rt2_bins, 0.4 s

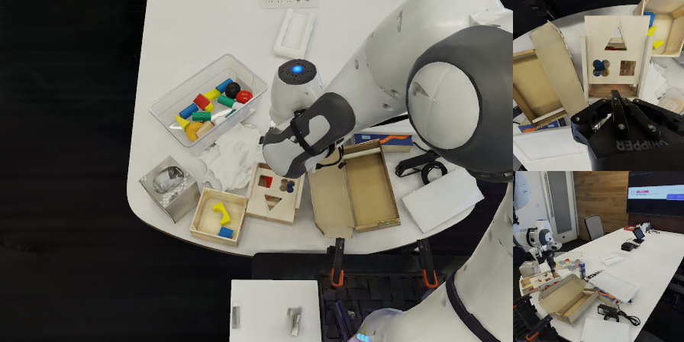R 439 211 171, 0 0 -100, 22 98 0, 1. Camera -10 293 1008, 45 -2 -89, -1 -100 1

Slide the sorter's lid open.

0 121 129 103 128 128 128 255
